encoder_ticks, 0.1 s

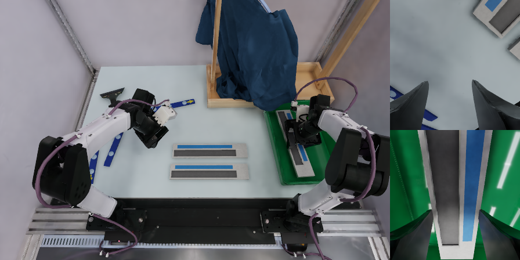R joints -15 94 56 -38 -5 -19, 285 -376 48, 26 2 -97, 8 -100 0, 63. L joints -19 90 61 -44 8 32, 288 202 91, 24 -24 -94, -78 -63 -4, 58. Camera -126 11 858, 51 2 -86, 1 -100 -2
1874,3118,2682,1619,1993,1829,63,1833,3070,2738,1552,2137,2410,58

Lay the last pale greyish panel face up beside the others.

1874,3070,2728,1538,1989,1819,22,1904,3026,2719,1560,2142,2403,58
